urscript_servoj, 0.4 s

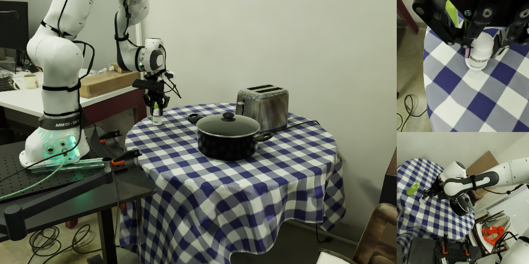R joints 10 29 16 -131 -21 157 11, 454 250 62, -2 0 -100, 55 -84 -1, 38. Camera -207 -1185 609, 49 79 -38, 85 -53 0
servoj([0.1664, 0.4988, 0.2822, -2.2944, -0.3681, 2.7481, 0.1907])
rq_move(145)

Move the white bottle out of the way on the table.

servoj([0.1947, 0.5353, 0.2586, -2.2713, -0.4023, 2.7689, 0.2285])
rq_move(77)
